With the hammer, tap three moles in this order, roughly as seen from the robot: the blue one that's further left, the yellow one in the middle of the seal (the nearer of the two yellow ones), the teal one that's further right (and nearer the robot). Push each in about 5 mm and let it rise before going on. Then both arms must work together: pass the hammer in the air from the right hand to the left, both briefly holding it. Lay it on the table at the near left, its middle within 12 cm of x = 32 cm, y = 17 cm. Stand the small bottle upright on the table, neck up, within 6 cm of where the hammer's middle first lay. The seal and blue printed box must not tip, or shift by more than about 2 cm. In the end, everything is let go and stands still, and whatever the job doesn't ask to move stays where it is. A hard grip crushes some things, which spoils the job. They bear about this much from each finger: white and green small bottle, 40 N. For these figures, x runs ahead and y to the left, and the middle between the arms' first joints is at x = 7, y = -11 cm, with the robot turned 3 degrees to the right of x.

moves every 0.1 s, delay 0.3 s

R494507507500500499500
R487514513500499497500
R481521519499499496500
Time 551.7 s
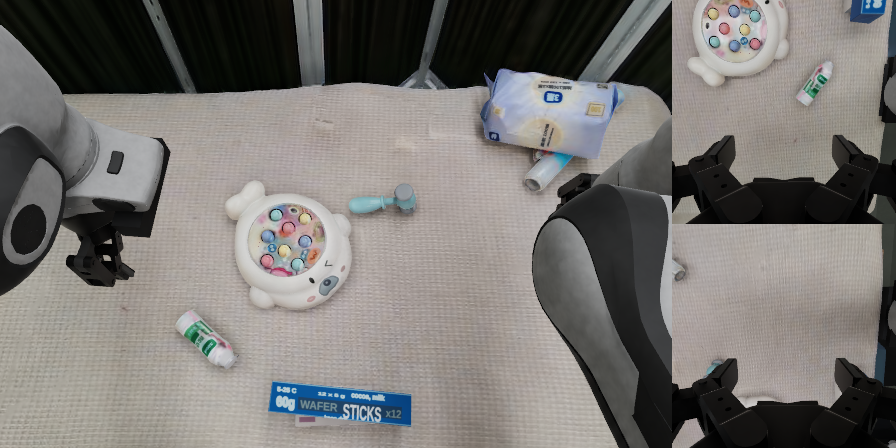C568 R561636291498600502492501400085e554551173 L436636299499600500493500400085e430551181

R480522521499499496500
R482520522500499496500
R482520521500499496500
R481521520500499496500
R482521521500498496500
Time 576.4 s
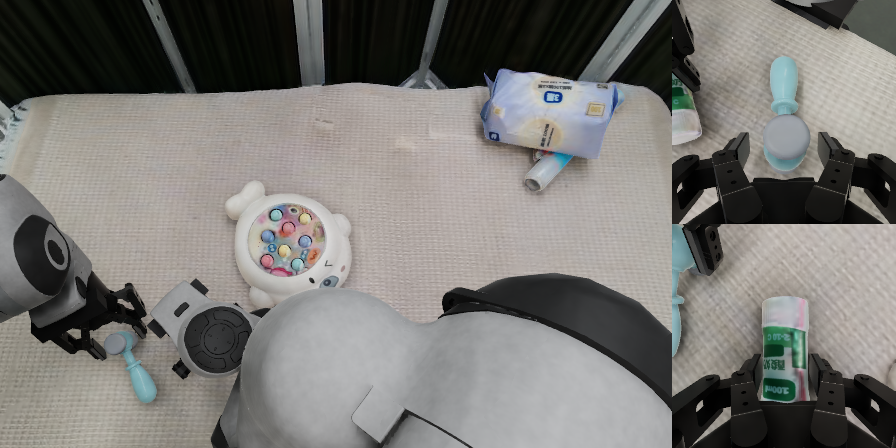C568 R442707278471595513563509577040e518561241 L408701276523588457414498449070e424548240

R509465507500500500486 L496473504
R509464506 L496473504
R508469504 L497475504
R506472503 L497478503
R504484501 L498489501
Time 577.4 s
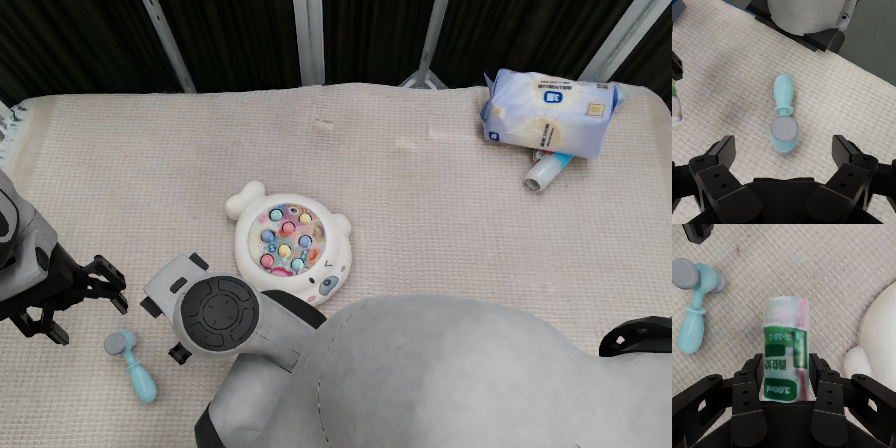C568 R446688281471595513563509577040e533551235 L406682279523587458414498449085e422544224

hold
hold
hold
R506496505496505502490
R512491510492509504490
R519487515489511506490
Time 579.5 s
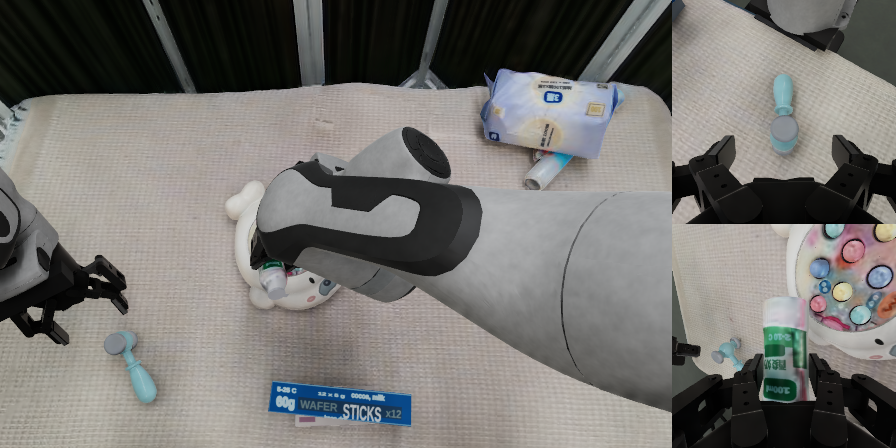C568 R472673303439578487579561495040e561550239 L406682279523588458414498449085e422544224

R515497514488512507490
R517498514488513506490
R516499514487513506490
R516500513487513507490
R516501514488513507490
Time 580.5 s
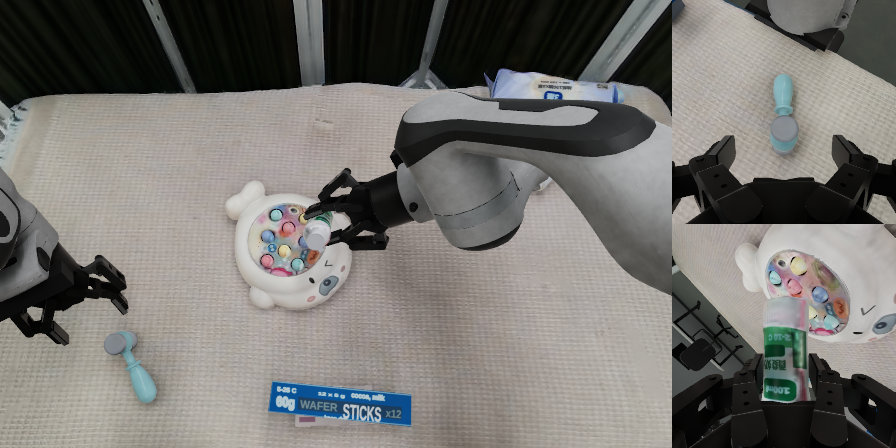C568 R490672319417555493544559433040e580557247 L406682279523588458414498449085e422544224

R517505515488512506490
R516505515487513506490
R517506514487513507490
R517507514488513507490
R518508515488513507490
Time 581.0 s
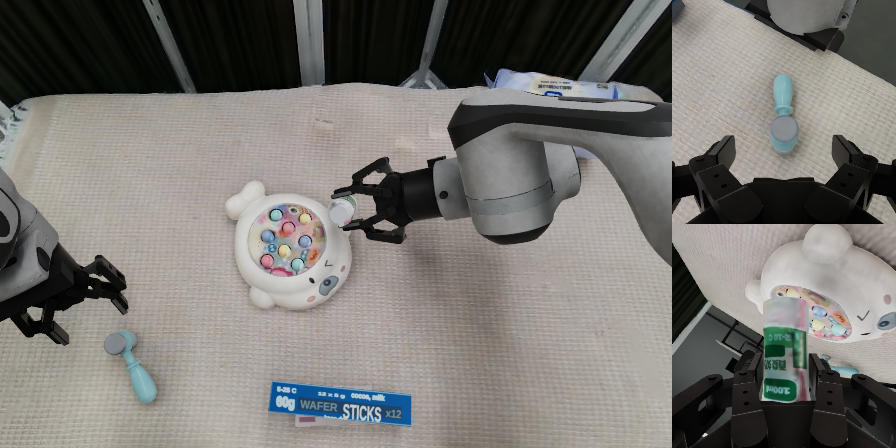C568 R499675327411545504519545413040e588563250 L406682279523588458414498449085e422544224

R517509516488513507490
R517510516488513507490
R517511515488513506490
R510507508493507503490
R507506507494506503490
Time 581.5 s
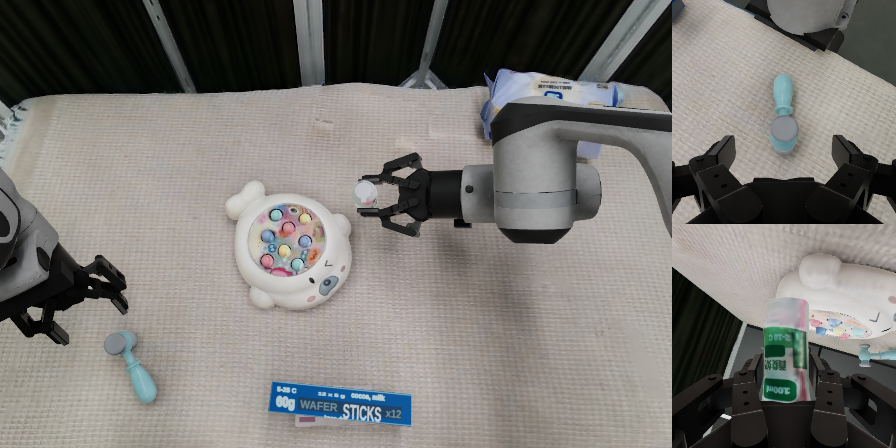C568 R509679335408535518491524403040e595568252 L406682279523588458414498449085e422544224

R507506508493507504490
R510509509494507504490
R507507506495505503490
R505504505496504502490
R504503504496503501490
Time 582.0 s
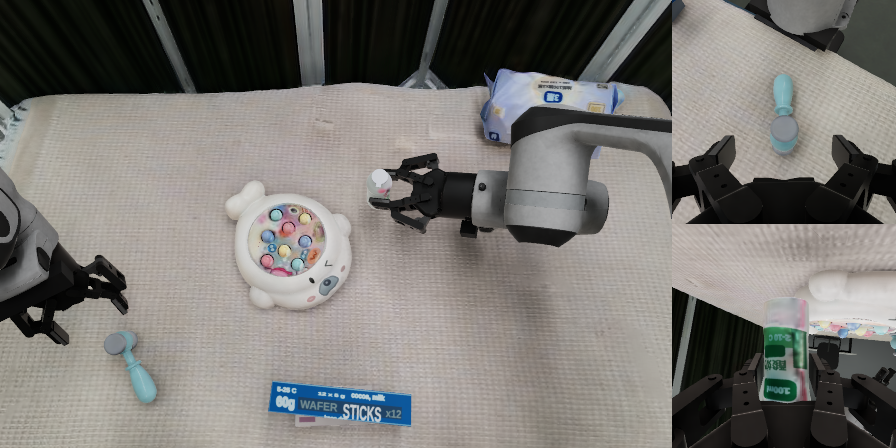C568 R515683340409532527475510404040e599573254 L406682279523588458414498449085e422544224

R504504504496503502490
R504504504497503502490
R504504504497504502490
R504505504496504501490
R502503502
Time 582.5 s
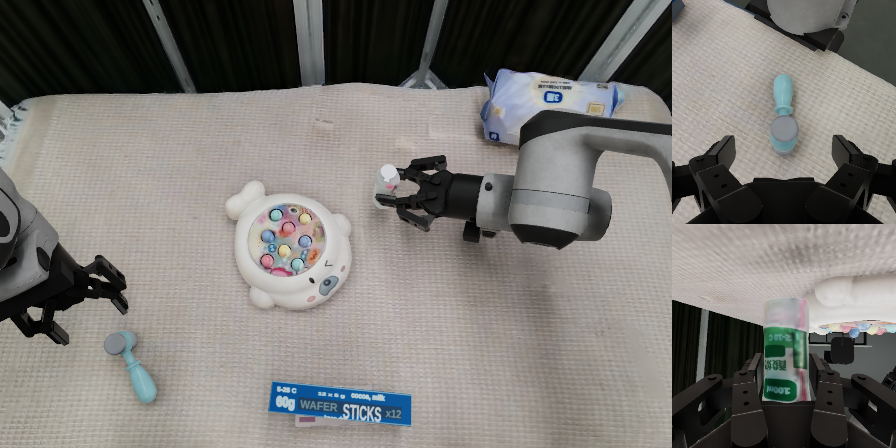C568 R517685342410531531469503405040e601575254 L406682279523588458414498449085e422544224

hold
hold
hold
hold
R500508500
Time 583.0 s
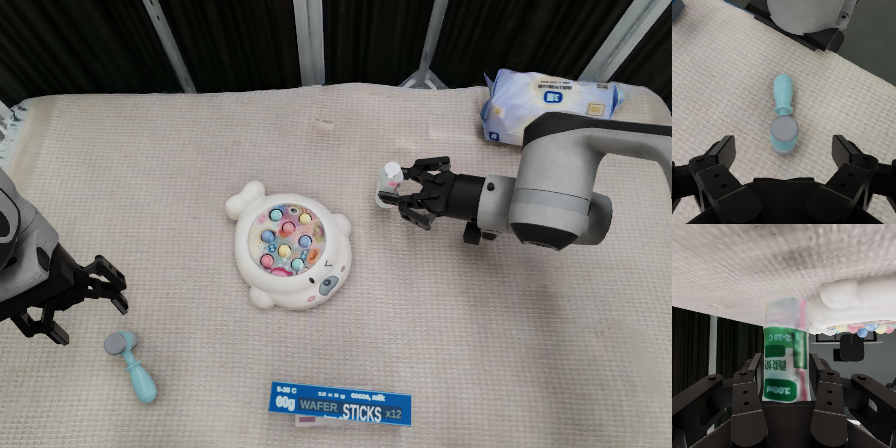C568 R518686343411531533465500406040e602577255 L406682279523588458414498449085e422544224

R500516500
R500519500
R500515500
R500509500
R500508500
R499505500
R500502501
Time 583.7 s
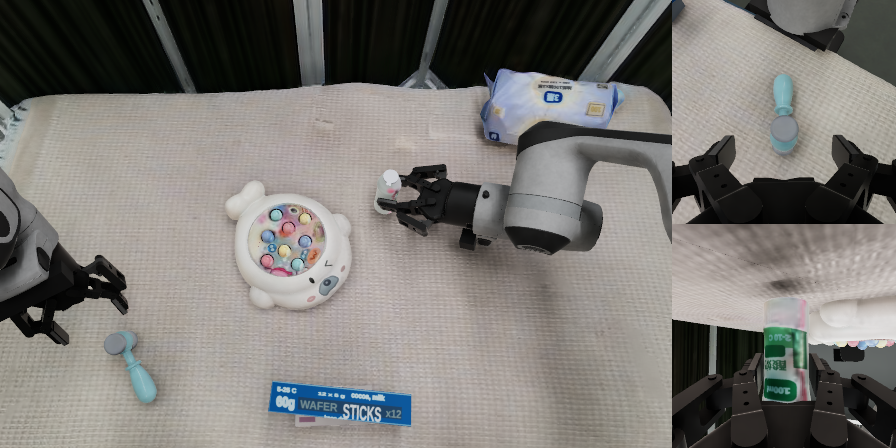C568 R518693343411531533465499406040e603581258 L406682279523588458414498449085e422544224

R500499500501499500540
R500499499501499500540
R500500499500499501540
R501500500500500500536
R506491498500500500528
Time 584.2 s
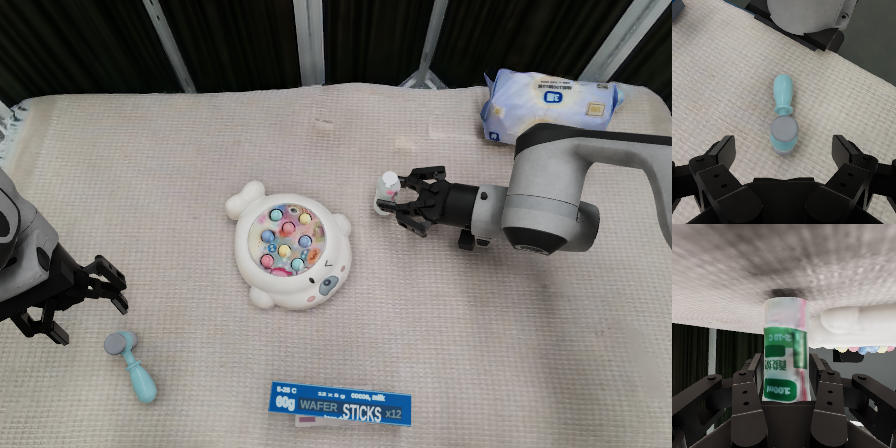C568 R518694343411531533466500406049e604582259 L406682279523588458414498449085e422544224

R510482496500500500520
R515473493500500500512
R515472492
R514472492
R515473492
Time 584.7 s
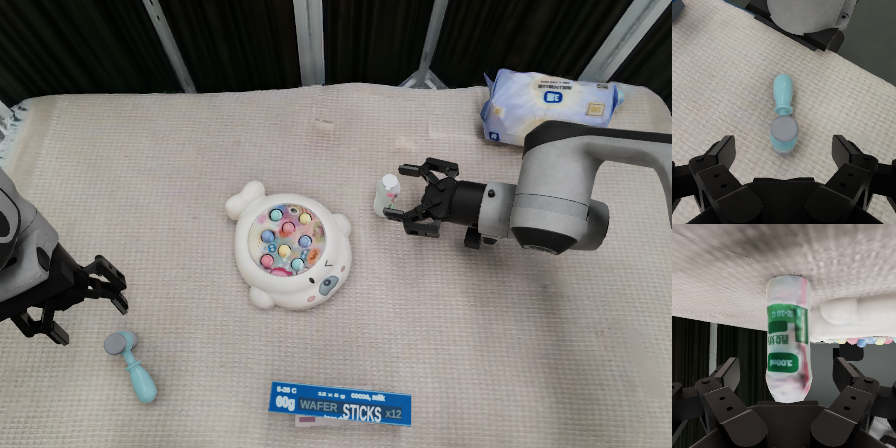C568 R522688342411530533465500406085e602577255 L406682279523588458414498449085e422544224

R514475493
R513477493
R506487496
R501496497
R498502499
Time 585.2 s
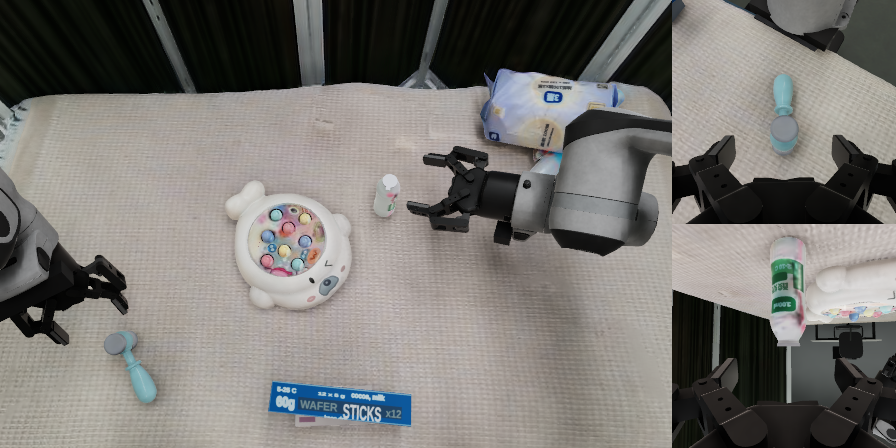C568 R529675339411530533465500406085e598566246 L406682279523588458414498449085e422544224

hold
hold
hold
hold
hold
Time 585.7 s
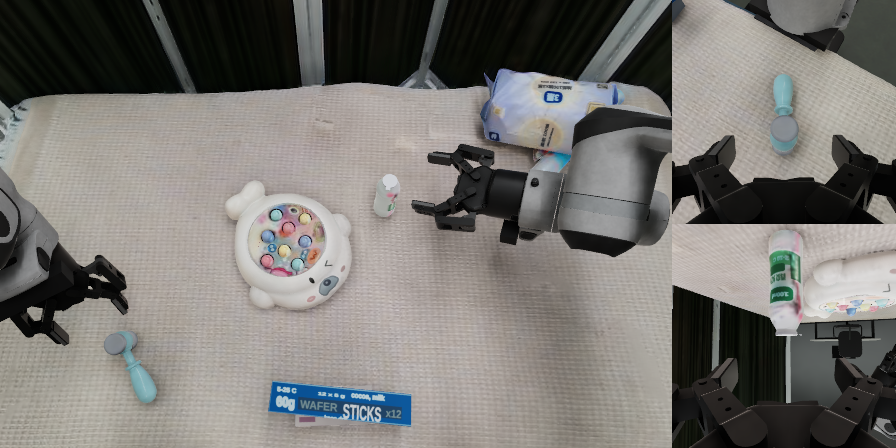C568 R530674339411530533466500406085e597564244 L406682279523588458414498449085e422544224

hold
hold
hold
hold
hold
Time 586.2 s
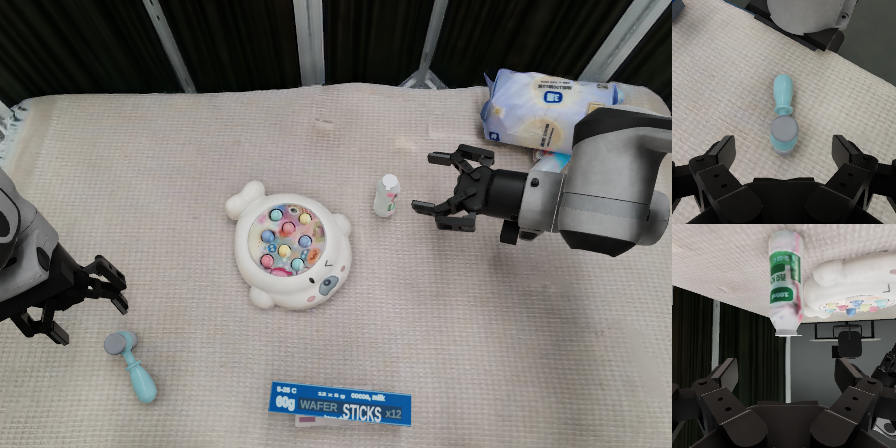C568 R530674339410530533466500406085e597564244 L406682279523588458414498449085e422544224

hold
hold
hold
hold
hold
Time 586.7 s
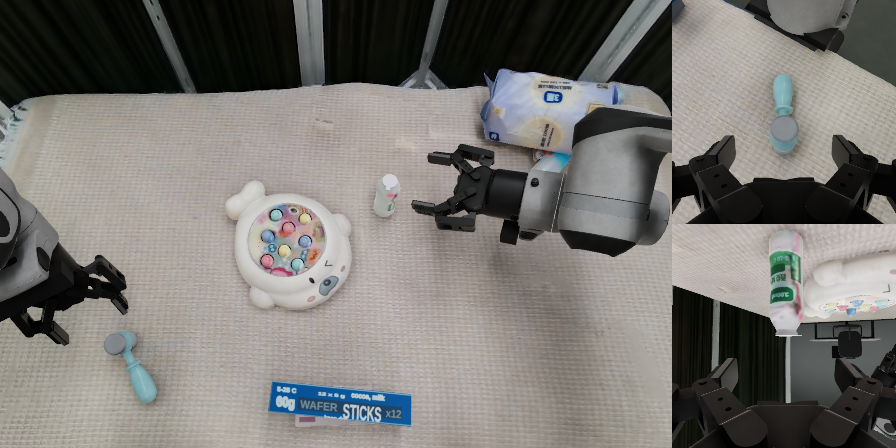C568 R530674339410530533466500406085e597564244 L406682279523588458414498449085e422544224

done
